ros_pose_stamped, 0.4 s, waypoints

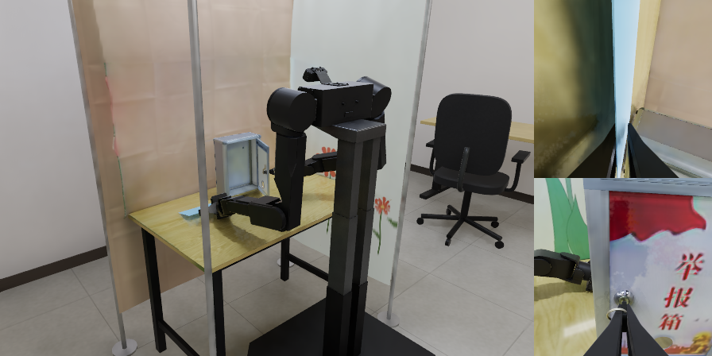R 508 -60 149, 40 92 -1, 92 -40 2, 4. L 594 195 22, 90 -19 -39, 39 0 92, 9. Base. Camera -774 1047 737, 72 -60 -34, -64 -77 0
right_pose: {position: {x: 0.5081, y: -0.0598, z: 0.1492}, orientation: {x: -0.590, y: -0.397, z: -0.593, w: 0.378}}
right_gripper: {position: 0.0036}
left_pose: {position: {x: 0.5940, y: 0.1954, z: 0.0217}, orientation: {x: 0.626, y: 0.549, z: 0.331, w: 0.445}}
left_gripper: {position: 0.0090}
base: {forward: 0.0000, left: 0.0000, turn_left: 0.000}

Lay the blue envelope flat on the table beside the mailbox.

right_pose: {position: {x: 0.5080, y: -0.0599, z: 0.1491}, orientation: {x: -0.589, y: -0.397, z: -0.593, w: 0.379}}
right_gripper: {position: 0.0000}
left_pose: {position: {x: 0.5854, y: 0.1939, z: 0.0225}, orientation: {x: 0.662, y: 0.582, z: 0.276, w: 0.384}}
left_gripper: {position: 0.0320}
